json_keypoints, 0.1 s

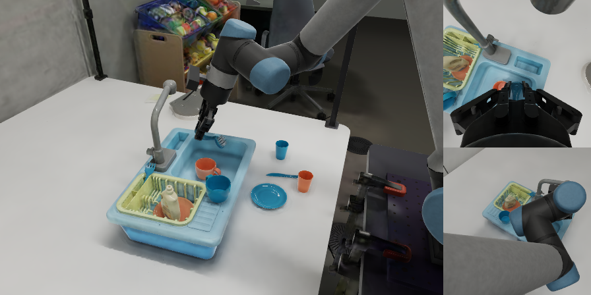R 628 -124 157, 32 15 -94, 44 -90 0, 25. Camera 282 541 642, 31 -75 -59, -92 -39 0
{"arm": {"points": [589.9, -142.4, 269.1, 618.2, -104.0, 156.7, 637.8, -144.5, 156.8]}}

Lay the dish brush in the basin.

{"arm": {"points": [594.5, -150.4, 264.1, 625.9, -123.3, 151.0, 634.8, -141.2, 151.0]}}
